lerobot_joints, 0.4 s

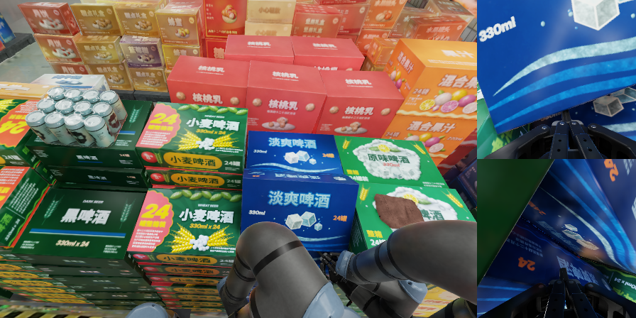R joints -120 -101 -155 -136 215 -56, 262 -299 952, 83 47 -31, -56 69 -45, 0. L joints -152 -138 -142 60 143 -14, 272 -96 950, 92 -3 -39, -17 -93 -33, 0. Camera -88 29 1857, 67 -1 -74, 1 -100 2
{"right_j1.pos": -119.6, "right_j2.pos": -100.6, "right_j3.pos": -155.1, "right_j4.pos": -136.4, "right_j5.pos": 215.2, "right_j6.pos": -55.7, "right_grip.pos": 0, "left_j1.pos": -152.5, "left_j2.pos": -138.2, "left_j3.pos": -142.3, "left_j4.pos": 60.0, "left_j5.pos": 143.3, "left_j6.pos": -13.9, "left_grip.pos": 0}

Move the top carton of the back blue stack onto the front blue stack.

{"right_j1.pos": -120.1, "right_j2.pos": -102.2, "right_j3.pos": -155.4, "right_j4.pos": -134.4, "right_j5.pos": 214.6, "right_j6.pos": -56.3, "right_grip.pos": 0, "left_j1.pos": -152.7, "left_j2.pos": -139.5, "left_j3.pos": -141.9, "left_j4.pos": 61.2, "left_j5.pos": 143.6, "left_j6.pos": -14.2, "left_grip.pos": 0}
